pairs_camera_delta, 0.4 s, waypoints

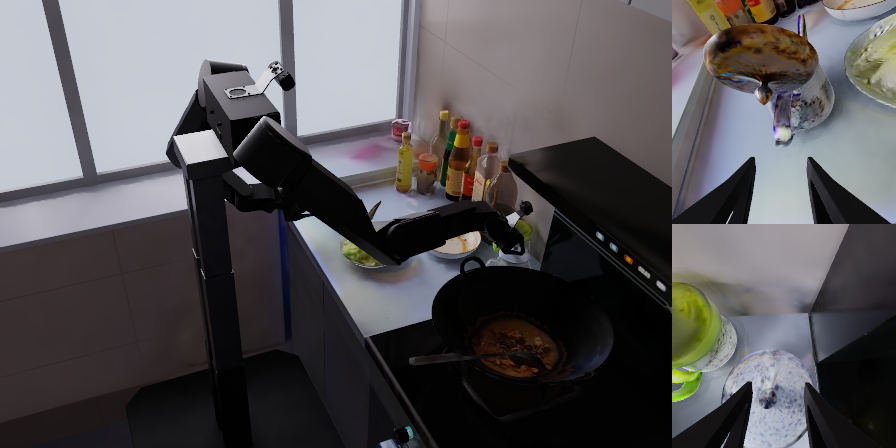R 495 64 1908, 65 51 57, 30 52 -80, 39. L -71 -50 2123, 80 17 58, 23 80 -55, 39. Base. Camera 1246, 0 -83 -56

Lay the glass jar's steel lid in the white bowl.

R: position x=-2 y=-2 z=+4 rotation rx=+0.4 ry=-0.1 rz=-0.6 grip=+1 | L: position x=+0 y=+0 z=+0 rotation rx=+0.6 ry=-0.5 rz=-0.1 grip=+1 | base forward=+0 left=+0 turn_left=+0.0
